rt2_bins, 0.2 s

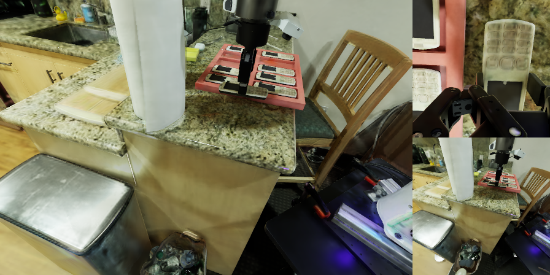R 434 262 69, -3 0 -100, -73 68 2, 55. Camera 31 608 335, 64 -38 -66, -46 -88 6

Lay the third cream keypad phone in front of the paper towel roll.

0 92 150 126 129 128 128 213
